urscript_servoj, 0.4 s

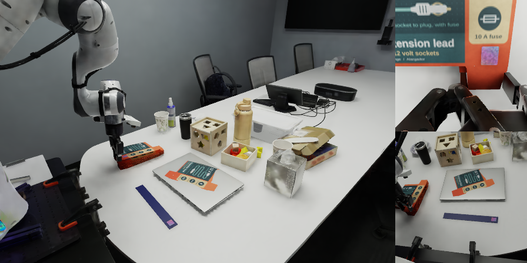R joints 2 47 26 -122 -47 149 -111, 411 269 66, -11 -9 -99, -9 -99 10, 49. Camera 123 -661 629, 57 69 -44, 77 -64 -2
servoj([0.0265, 0.8226, 0.4570, -2.1269, -0.8131, 2.5969, -1.9301])
rq_move(114)

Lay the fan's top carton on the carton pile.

servoj([0.0647, 0.8751, 0.4228, -2.0694, -0.8511, 2.6155, -1.9129])
rq_move(142)
